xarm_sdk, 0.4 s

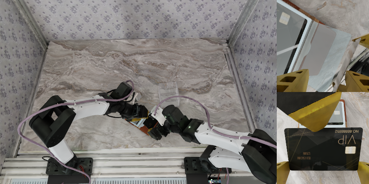R 184 -85 59, 39 53 -75, 81 -59 1, 85. L 209 -22 70, -7 -69 -72, -6 -72 69, 42. Camera -166 -7 970, 50 0 -87, 0 -100 -1
right.set_servo_cartesian([184.0, -84.9, 58.8, 179.5, -41.3, 54.1])
right.set_gripper_position(773)
left.set_servo_cartesian([208.9, -21.8, 69.7, 136.1, 0.7, -5.4])
left.set_gripper_position(386)

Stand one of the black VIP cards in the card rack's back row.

right.set_servo_cartesian([186.6, -80.8, 77.4, 179.5, -40.5, 54.0])
right.set_gripper_position(743)
left.set_servo_cartesian([210.7, -23.0, 76.9, 136.4, 1.0, -5.6])
left.set_gripper_position(384)
